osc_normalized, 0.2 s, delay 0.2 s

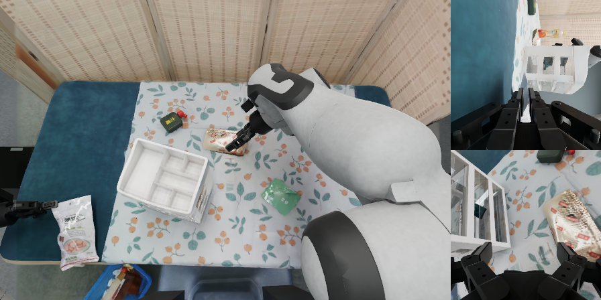R 549 -66 140, -13 64 -76, 75 -44 -50, 85. L 382 533 74, 21 -96 -20, 6 -19 98, 8. Camera 203 -28 869, 40 -1 -92, -5 -100 -1

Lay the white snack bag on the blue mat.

[0.126, 0.008, -0.058, -0.142, -0.073, 0.115, -0.99, -0.001, 0.003, 0.001, 0.000, -0.003, 0.005, 0.82]
